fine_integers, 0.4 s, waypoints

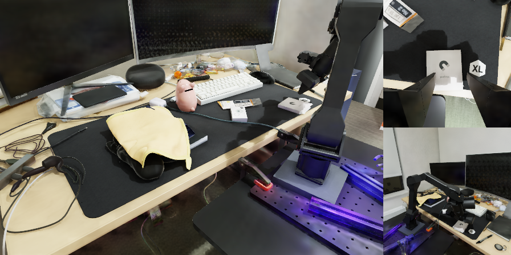R 337 152 71, 3 42 -91, 100 -10 -1, 50. Camera -550 -81 427, 65 55 -52, 65 -76 -1
33705,15232,7096,-20834,-18902,-4480,4956

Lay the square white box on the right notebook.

32324,14864,2548,-20370,-19249,-4499,8600
